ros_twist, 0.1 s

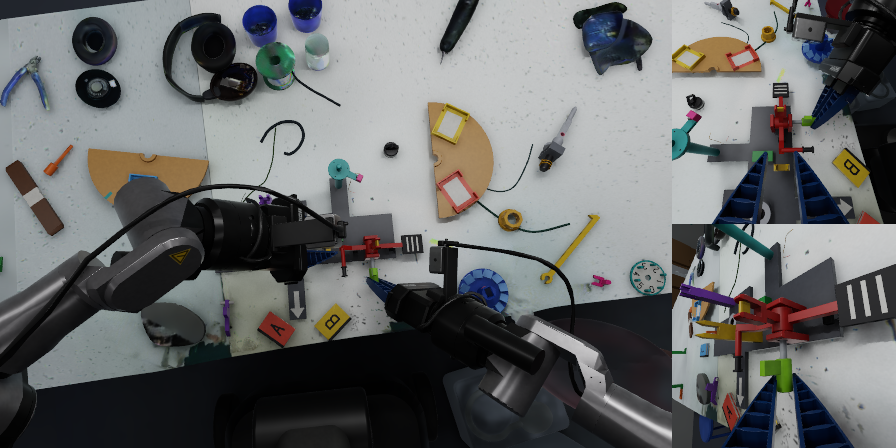R 268 -130 38, 49 60 -64, -2 -72 -69, 15. L 333 -56 139, -2 -70 -72, -100 3 0, 25. Camera 241 -57 859, 17 -2 -99, -11 -99 0

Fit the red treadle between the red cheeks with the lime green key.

right_twist: {linear: {x: 0.005, y: 0.000, z: 0.000}, angular: {x: 0.00, y: 0.00, z: 0.00}}
right_gripper: {position: 0.000}
left_twist: {linear: {x: 0.001, y: 0.017, z: 0.015}, angular: {x: 0.00, y: 0.00, z: 0.00}}
left_gripper: {position: 0.025}
